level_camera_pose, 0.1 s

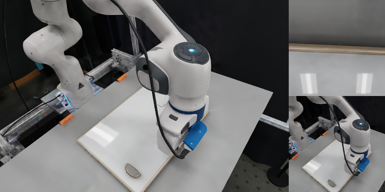R 69 491 335, -1 100 -1, -66 -2 -75, 79. Camera 582, -7 68 73, 100 10 0
R517623334499600499434498425079

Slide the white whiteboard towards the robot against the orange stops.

R520625333500600500434500425079
